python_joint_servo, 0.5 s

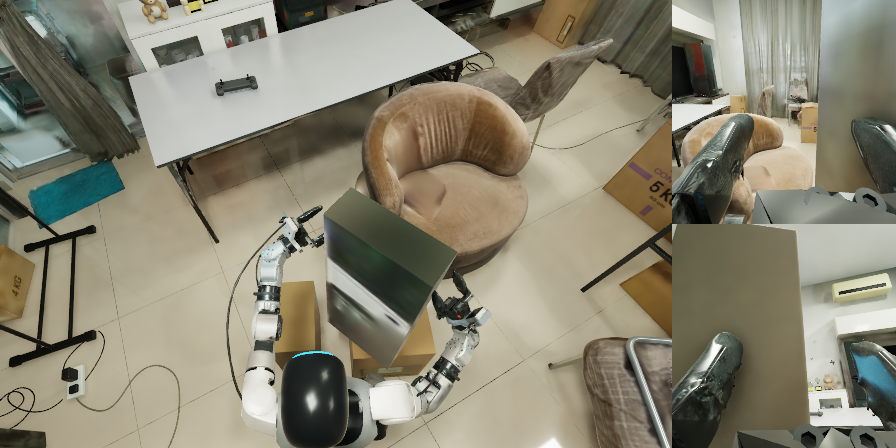R joints -5 -26 -44 12 65 6 73, 255 -314 1065, 57 37 73, 62 -78 -9, 75. L joints -73 12 0 59 -22 5 -52, 462 -25 1081, 48 -85 20, -87 -50 -3, 73. Camera -88 -39 1887, 55 -1 -83, -7 -100 -3
right.servo_j([-0.088, -0.462, -0.768, 0.215, 1.141, 0.097, 1.271])
right.gripper.move(0.075)
left.servo_j([-1.279, 0.213, -0.006, 1.027, -0.378, 0.085, -0.910])
left.gripper.move(0.073)

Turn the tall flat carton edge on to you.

right.servo_j([-0.116, -0.469, -0.729, 0.289, 1.093, 0.070, 1.348])
right.gripper.move(0.077)
left.servo_j([-1.302, 0.152, -0.023, 1.092, -0.368, -0.003, -0.971])
left.gripper.move(0.077)
